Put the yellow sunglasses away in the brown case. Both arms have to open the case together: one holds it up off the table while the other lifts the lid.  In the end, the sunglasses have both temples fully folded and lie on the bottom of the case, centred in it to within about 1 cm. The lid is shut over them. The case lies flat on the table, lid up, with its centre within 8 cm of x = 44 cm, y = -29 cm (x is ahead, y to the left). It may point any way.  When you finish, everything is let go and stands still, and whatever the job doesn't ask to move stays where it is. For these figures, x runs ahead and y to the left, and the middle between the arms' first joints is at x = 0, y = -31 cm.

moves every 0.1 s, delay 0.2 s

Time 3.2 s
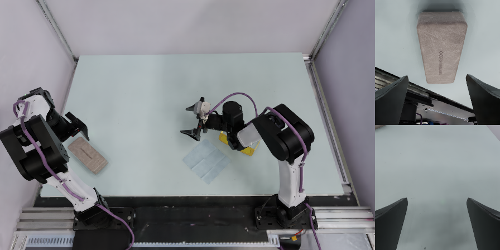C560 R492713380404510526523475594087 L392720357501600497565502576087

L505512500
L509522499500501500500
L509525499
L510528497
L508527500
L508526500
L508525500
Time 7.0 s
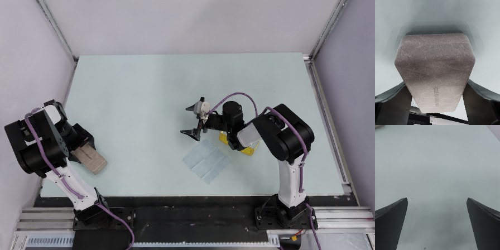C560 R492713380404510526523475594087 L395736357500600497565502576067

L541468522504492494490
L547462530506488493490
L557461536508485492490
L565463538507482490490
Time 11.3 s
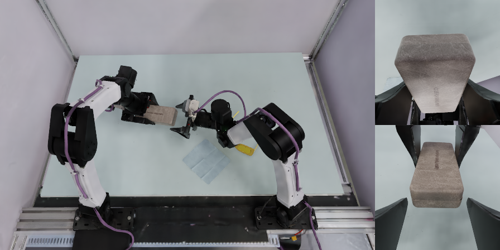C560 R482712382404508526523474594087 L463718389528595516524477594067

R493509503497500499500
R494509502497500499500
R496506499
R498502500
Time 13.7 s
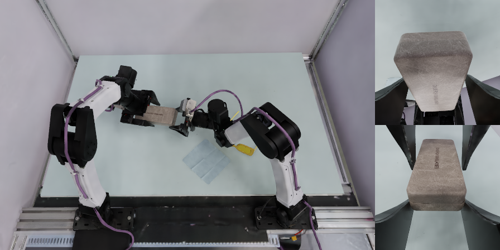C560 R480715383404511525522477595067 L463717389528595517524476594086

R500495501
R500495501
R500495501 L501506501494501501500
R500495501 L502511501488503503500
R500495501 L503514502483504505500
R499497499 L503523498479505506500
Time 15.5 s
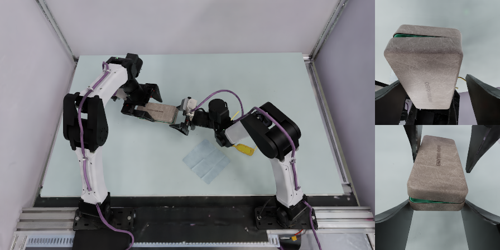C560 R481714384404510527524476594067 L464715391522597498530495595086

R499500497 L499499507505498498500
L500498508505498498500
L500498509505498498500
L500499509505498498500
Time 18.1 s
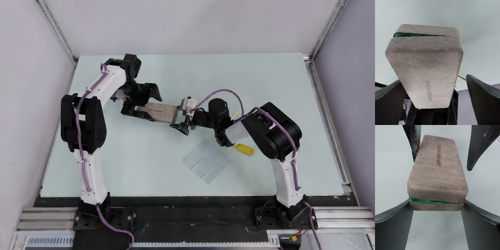C560 R481714385405510528525475594067 L464714392525597501529492595087

R499502497 L500500503
R499502497 L500500503
R499502497 L500500502
R499502498 L500500502
R499502497 L500500502
R499502497 L499494502506499498500
R499502498 L498489502510498497500
R499502497 L496483503515497495500
R499502497 L495476503517496494500
R500504497 L495474504517497495500
R500506498 L496475506516497495500
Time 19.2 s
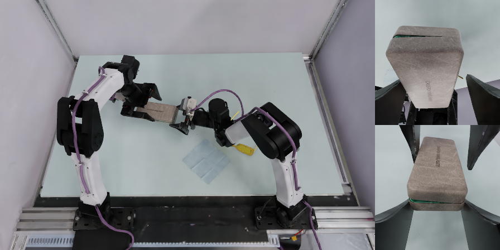C560 R481713385404509528525474593067 L463712392527596511526482595087

R500506498 L500479507514497496500
R500505498 L503483506513498496500
R500502499 L505492500508499497500
R506501511501506500490 L504506483497502500500
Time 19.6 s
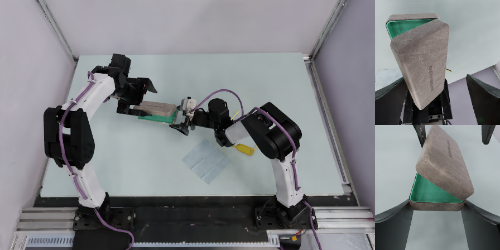C560 R479714381403511521518477595067 L462702399531589533518460590087

R510501516501508500490 L504512478493503501500
R510501516501508500490 L504513477492504501500
R509501515501507500490 L504513476492505502500
R508502513501506500490 L503514474491505502500
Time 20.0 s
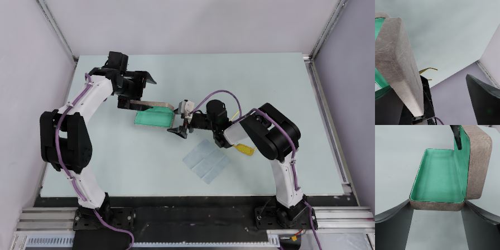C560 R478714380403510521518477596067 L462700401532586539515455588087

R507502512501506500490 L502515473490505503500
R506502511501505500490 L500514473489504503500
R505502510501505500490 L500513475490504503500
R505501509501504500490 L501512477490504503500
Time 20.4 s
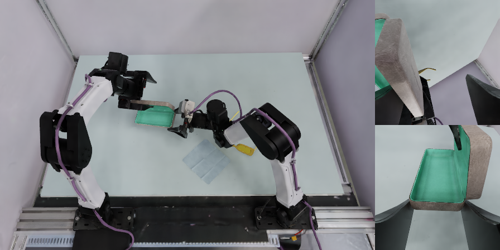C560 R478714380403510521518477596067 L462700401532586539515454588087

R504499508501504500490 L500510480491503502500
R502498506501503500490 L500507484492502501500
R500497503 L499505489494501501500
R499497501 L499503493496500500500
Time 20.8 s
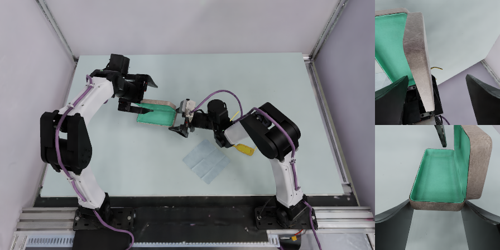C560 R480715382404511524522477595067 L462703396532589534519459589087

R499497500 L499502497
R499497499
R499497499
R499497499 L500500502
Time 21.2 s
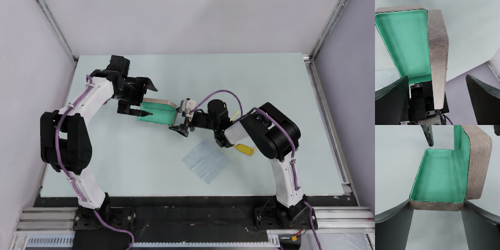C560 R480715383404511525523477595067 L462703394532590530520463591087

R499497499 L500500502
R499497499 L500500502
R499497500 L499500502
R499497500 L499500502
R499498500 L500500502
R499498500
R500497500
R500498500 L500500502501499500460
R500498500 L500500502501499500460
R500498500 L500500502500500500460
R500498500 L499500501500500500460
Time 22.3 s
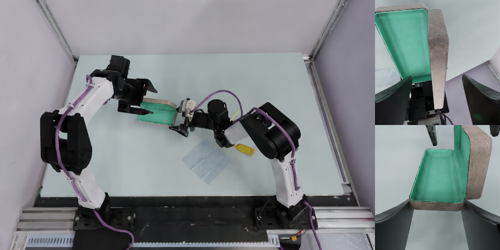C560 R480715383404511525522477595067 L462703394532590531520462590048

R500498500 L499500501500500500460
R500498500 L500500501500500500472
R500498500 L500500500500499500484
R500498500 L500500500500499500484
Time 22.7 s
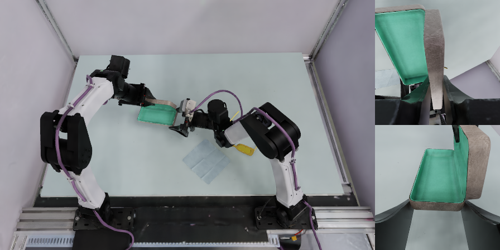C560 R480715383404511525522477595067 L462703395532590531520462590016

R500498500 L500500500499499500484
R500498500
R500498500
R500498500
R500498500
R500498500
R500498500
R500498500
hold
R499498500
hold
R500498500
R500498501
R500498501
hold
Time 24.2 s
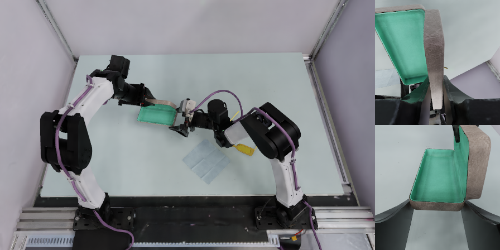C560 R480715383404511525522477595067 L462703394532590531520462590016

hold
R500499501501500500514
R500499501501500500514
R500499501501500500514
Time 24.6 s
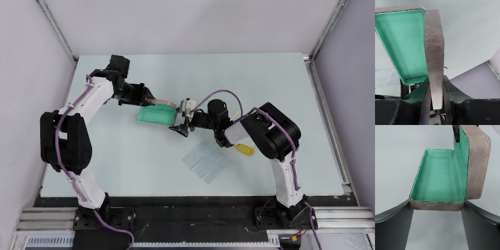C560 R480715383404511525522477595067 L462703394532590530520462590016

R500505500
R500508499 L500501501502504501490
R500508499 L500501501502504501490
R500508499 L500501501502503501490
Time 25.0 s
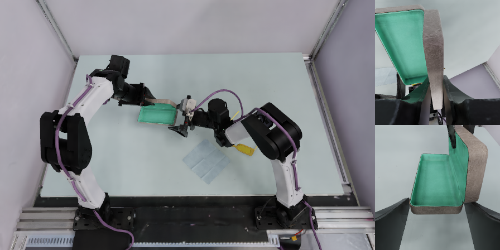C560 R480712383404509526523475594080 L462703394532590530516464592016

R509507497 L501501500502504501490
R517506494 L501501500502503501490
R529501490496500497500
R538496487495500495500
R545481486489502487500 L513505506497498505490
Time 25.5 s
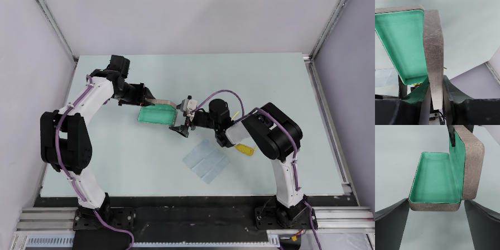C560 R483714383404510526523475594080 L462703394532590530519463591016

R550475484482503478500 L526510512494495510490
R552483481472505469500 L537514516490492514490
R553497478465506462500 L541516515488490516490
R553522477458507456500 L534517510486487516490
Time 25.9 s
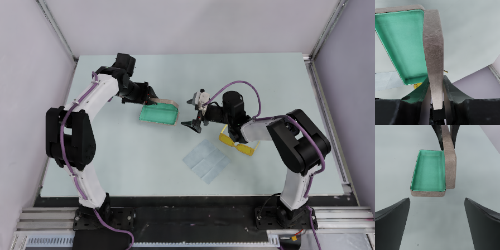C560 R496697382407518531526474593080 L469706399526593528523466591016

R560540473452510450500 L526519508486485517490
R566547469450512446500 L518522504487485515490
R570548467450512445500 L514524500488487514490
R572554464449513443500 L507524496490489511490
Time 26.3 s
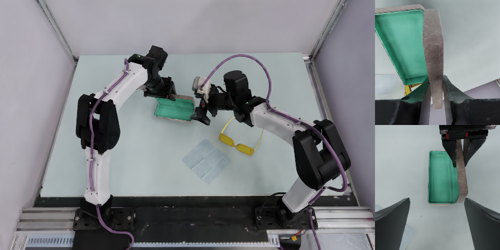C560 R503694383417547529526486596080 L484711405512597521522477595016

R574562460448513442500 L504522495492491509490
R576564456449513444500 L499519494494492507490
R574557454453511448500 L497515495496493505490
R567547455460509457500 L497508495498494504490
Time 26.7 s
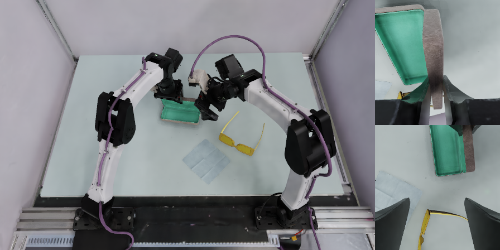C560 R516703383448584516536504593080 L487720406504599514518485597016

R558536460467507465500 L497503495498495503490
R545524467475506474500 L497502495498496503490
R535517473481505481500 L497502495498496502490
R524511477485504487500 L497502495498496502490
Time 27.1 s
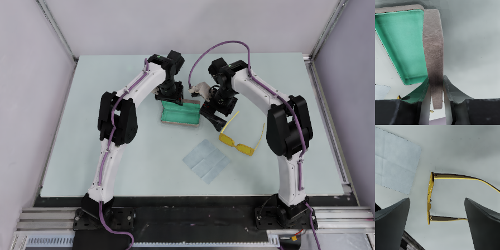C560 R528715377477597496544514589080 L487721406503599514517486598016

R518507481488504490500 L497502495498496502490
R514507482489504492500 L497502495498497502490
R512507483489503493500 L497502494498498502490
R511507483489503494500 L497502495
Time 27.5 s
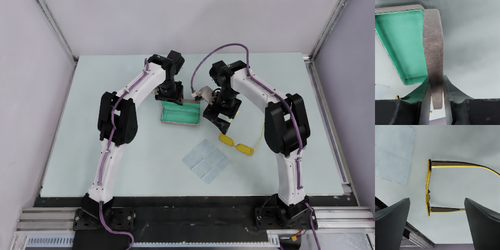C560 R533716376485598492546514588080 L487721406502599514515486598016

R511507483489503494500 L498501496
R510506484490503495500 L498501497
R507502487492502496500 L499501498
R505499491495501497500
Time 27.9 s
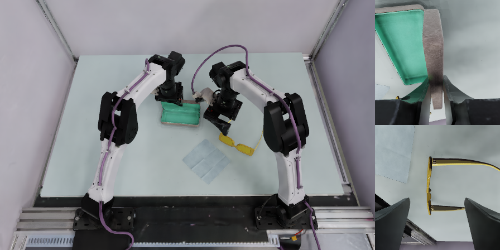C560 R535718374488598487548517586080 L487722405500599512513488598016

R502497494497500499500
R501498497
hold
hold
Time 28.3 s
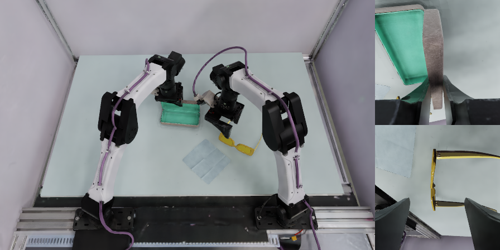C560 R536718371490598482550520584080 L487722405500599512513488598016

hold
R499500502
R498500501
R498500501
R499500501
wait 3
R498508496501501500460 L499500499500500500532
R497515492501501500460 L500500499500500500532
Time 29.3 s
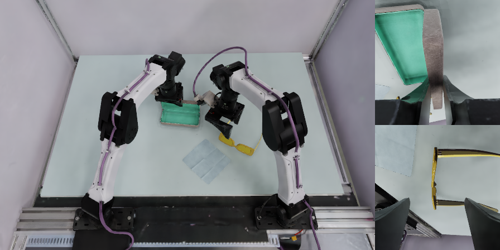C560 R536718371490598482550520584080 L487722405500599512514488598016

R497521489501501500461 L499499499500500500530
R498523487500501500488 L502494504
R495519491502501501493 L502484503
R493515494503500502500 L502476502
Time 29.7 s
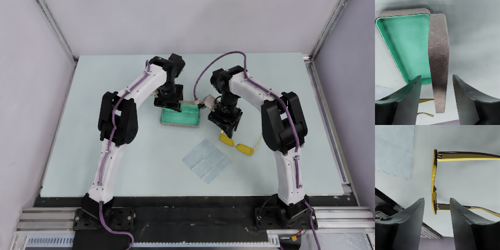C560 R537724369491598480551522583031 L486724403499599510514490599047

R492509496503500502500 L502475502
R492505497503500502500 L502472502
R493503496503500502500 L501474499
R494503494 L501475499
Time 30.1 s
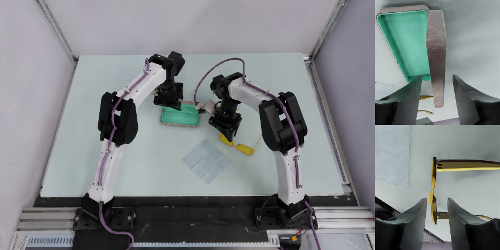C560 R537728368491598481551521583031 L486720404499599511514489599047

R495502493 L502476499
R494500494 L502476499
R494500494 L502477499
R495500493 L502478499
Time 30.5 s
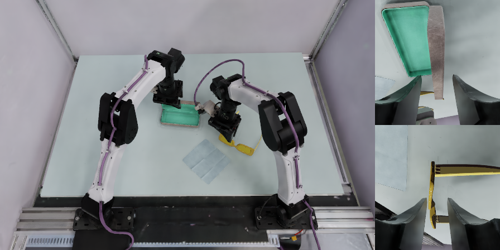C560 R537730369490598482551520583031 L486716403499599510514490599047

R495501492 L503478500
R495500492 L503480500
R495499492 L502485500
R495498493 L502489500
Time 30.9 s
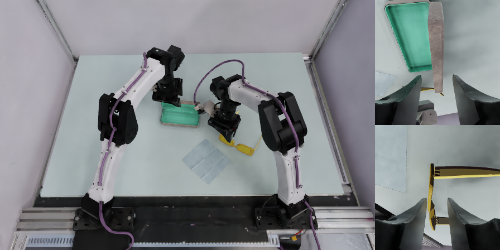C560 R536730369490598483551520583031 L486713403499599511514490599047

R496498493 L502490501
R496497494 L503490502
R497496497 L503489502
R498496500 L503490502
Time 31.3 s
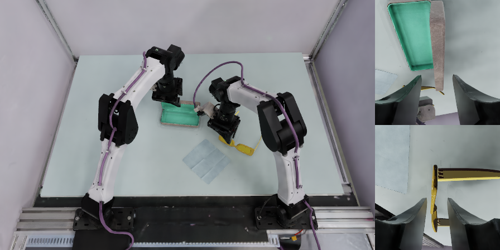C560 R536731367491598482551520584031 L486712402499599510514490599047

R499498501 L502492502
L501495501
L500496501
L500497500
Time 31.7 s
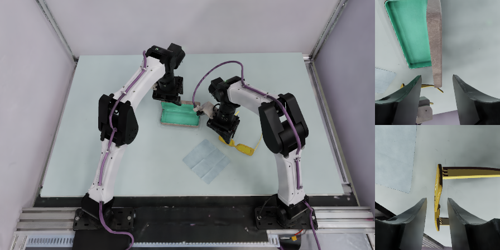C560 R535730367489598484551520584031 L487711403500599511514489598047

L500497500
L500497501
L500498501
L500499500
hold
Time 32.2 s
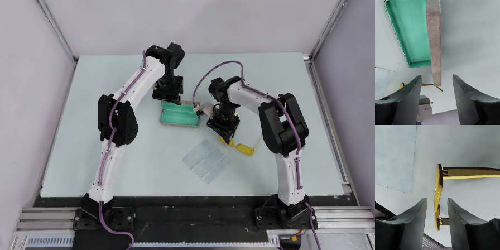C560 R535730367489598484551520584031 L487710403500599512514488598047

hold
hold
L499502500
L499503500
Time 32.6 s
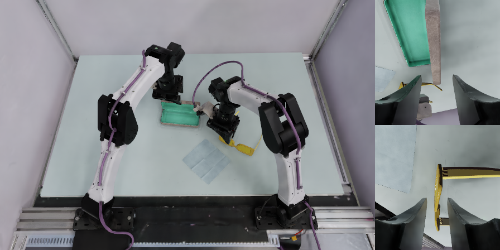C560 R535730367489598484551520584031 L487709403500599512514488598047

R501501500499500499470 L499503500499500501460
R501501500499500499470 L500502500499500501460
R501501500499500499481 L500502500499500500464
L500502500500500500493
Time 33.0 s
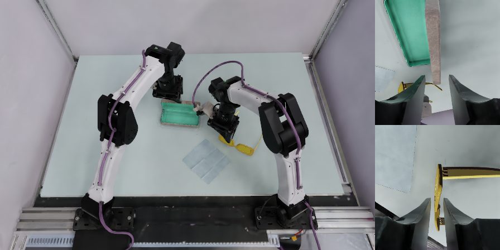C560 R535730367489598483551520584004 L487709403500599512514488598006

L500504500
L500505500
L500504500
L500504500
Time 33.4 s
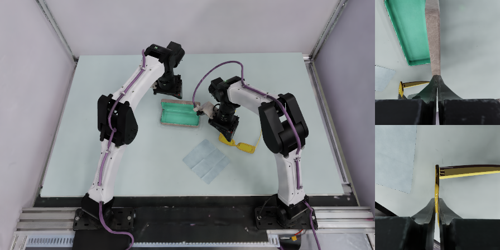C560 R535730367489598483551520583004 L487709403501599513514487598000

L491499494501505499500
L482494488503510498500
R500492500502499500497 L466484478506519496500
R499484500503498500496 L458468477512526491500
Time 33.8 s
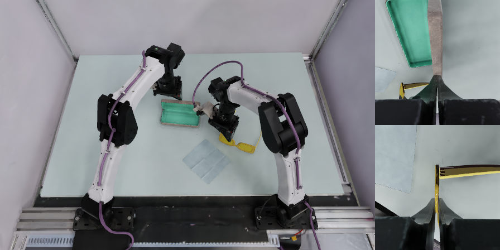C560 R535730367489598483551520583004 L486711401499599510515490598000

R492473502512493500497 L450464479515531488500
R485462503522488500497 L449468480517534488500
R473458506533482501497 L453480478516537489500
R466460508541479503497 L455490474515539490500
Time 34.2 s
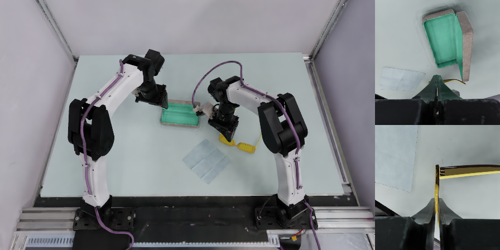C560 R534728366492599486548517586004 L468703389508598517535482592000

R461471513545478503497 L456494472514540490500
R458482519547479503497 L454492471515541490500
R455486525549479503497 L461491475514538490500
R452482528550479505497 L468491478513535491500
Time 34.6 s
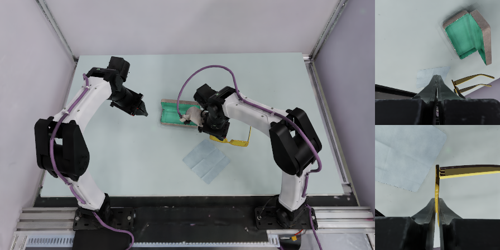C560 R523720362490598516525487596004 L452702379522595521558470576000

R448477531552480507497 L480494483511529493500
R443471532553480510497 L487497485508524494500
R434472532553480511497 L495498488505517495500
R427473531552480512497 L499497493503512496500
